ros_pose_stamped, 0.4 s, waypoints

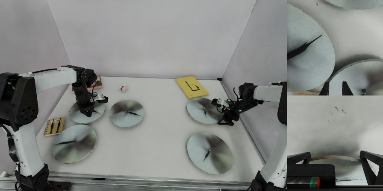R 405 -413 24, 21 32 -92, -88 48 -4, 96. L 335 313 92, -6 1 -100, -85 -53 4, 20. Camera -148 9 691, 73 3 -69, 5 -100 1
right_pose: {position: {x: 0.4050, y: -0.4130, z: 0.0239}, orientation: {x: -0.505, y: 0.840, z: 0.086, w: 0.179}}
right_gripper: {position: 0.0956}
left_pose: {position: {x: 0.3349, y: 0.3127, z: 0.0921}, orientation: {x: 0.875, y: -0.484, z: -0.026, w: 0.011}}
left_gripper: {position: 0.0197}

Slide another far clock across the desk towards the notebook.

right_pose: {position: {x: 0.4226, y: -0.3622, z: 0.0239}, orientation: {x: -0.661, y: 0.721, z: 0.142, w: 0.149}}
left_pose: {position: {x: 0.3126, y: 0.3617, z: 0.0921}, orientation: {x: 0.947, y: -0.321, z: -0.010, w: 0.000}}
left_gripper: {position: 0.0188}
